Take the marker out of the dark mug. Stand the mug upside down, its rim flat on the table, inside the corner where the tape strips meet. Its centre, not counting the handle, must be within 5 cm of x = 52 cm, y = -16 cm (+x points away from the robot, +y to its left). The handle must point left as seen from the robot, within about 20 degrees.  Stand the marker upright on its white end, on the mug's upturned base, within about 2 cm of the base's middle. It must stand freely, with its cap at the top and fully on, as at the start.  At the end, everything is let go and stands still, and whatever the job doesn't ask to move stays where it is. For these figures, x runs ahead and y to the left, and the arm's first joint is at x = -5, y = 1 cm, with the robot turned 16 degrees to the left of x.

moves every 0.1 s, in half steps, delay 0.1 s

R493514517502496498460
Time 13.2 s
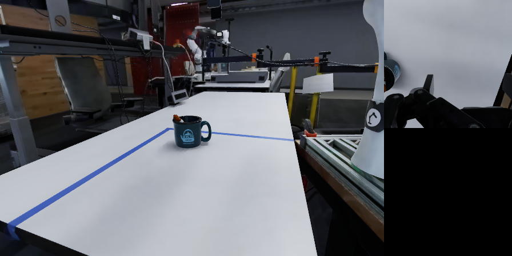C518 R508482358504600497485498401088e624396349

R487528535504492496460
R479544559504488494460
R472554578503484492460
R470554580503484492464
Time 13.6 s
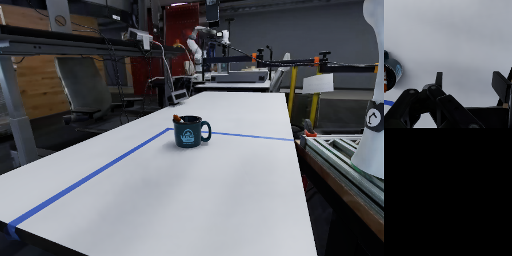C518 R507487363506600498489499401057e620395350

R467554584501484492473
R463554583502482494482
R461554585502482494491
R468542570502484494500
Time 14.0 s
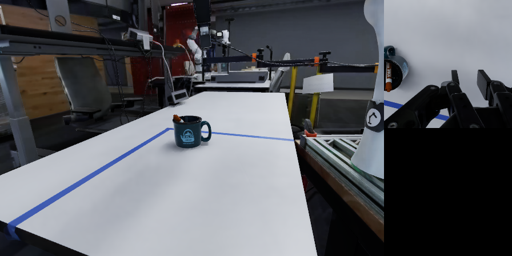C518 R503496374509600499496499400030e610393352

R468542570502484494500
R468544574502482494500
R465550584503482492500
R470540572502486494500
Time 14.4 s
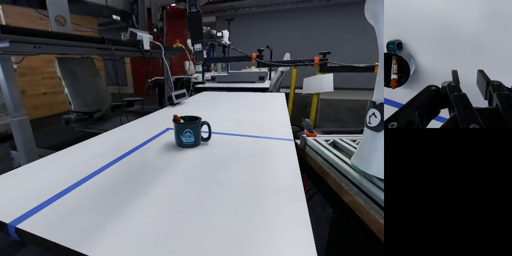C518 R500502382512599499502499400030e600392353

R468544574502484494500
R468546576502484494500
R465552584503482492500
R470542570502484494500
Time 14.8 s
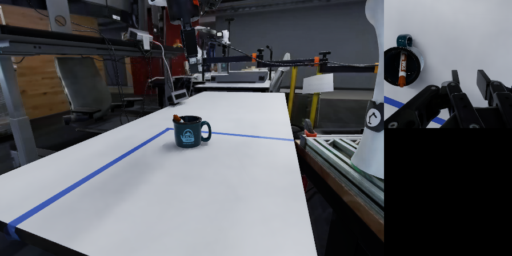C518 R496509391515599500508499400030e590393356

R470546574504484494500
R468550576504484494500
R468556582504482494500
R472546570502486494500
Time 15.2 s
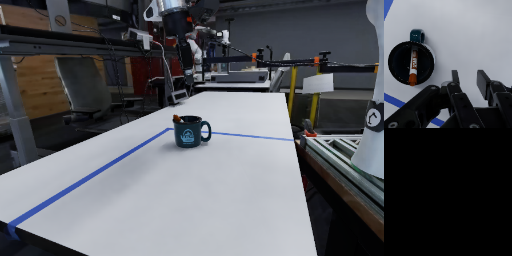C518 R493516400518598502515499401030e580395358

R472550572502486494500
R470552574502486494500
R468556576504486494500
R471548564502488496500
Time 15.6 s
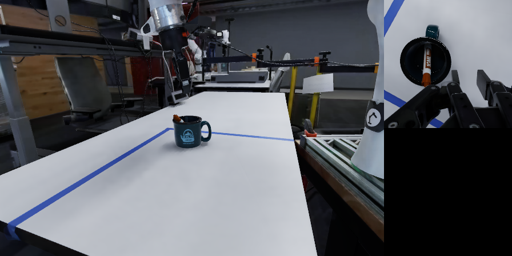C518 R490524409521598503520499402030e570399361

R473546558502488496500
R476540552502490498500
R478534546502490498500
R481530543502492498500
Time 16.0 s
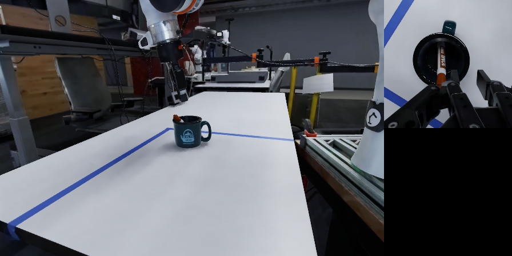C518 R487531416523597505524499403030e562402363

R483524537502492498500
R486516529500494500500
R488514525
R490512523
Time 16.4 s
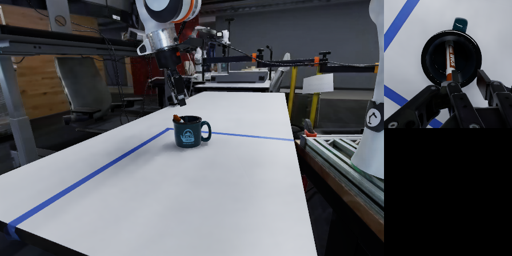C518 R486534419524597506525499403030e558405365

R490512523500496500500
R488514523
R488514523500494500500
R488512519
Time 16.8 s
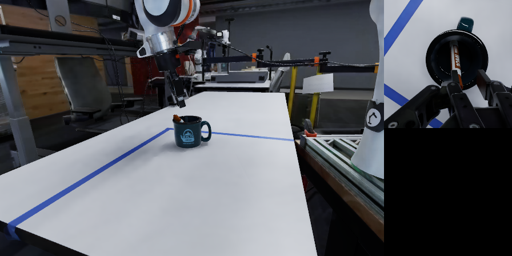C518 R485536421524597506526499404030e557406365

R491508515
R493504511
R493500510
R495500510
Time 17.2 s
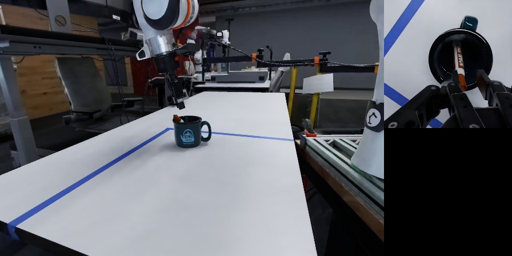C518 R485537422525597506527499404030e555407366

R495500508
R498500506
hold
hold
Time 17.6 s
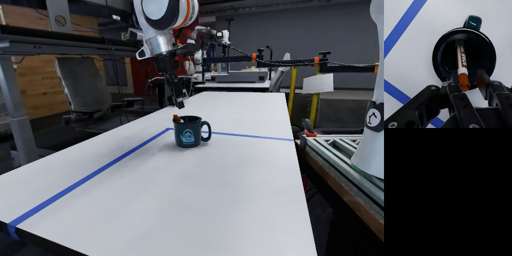C518 R484536423524597507528500404030e555407366

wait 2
R514514499500506502500
R528526502500510502500
R532550500500512500500
R532562498500510500500
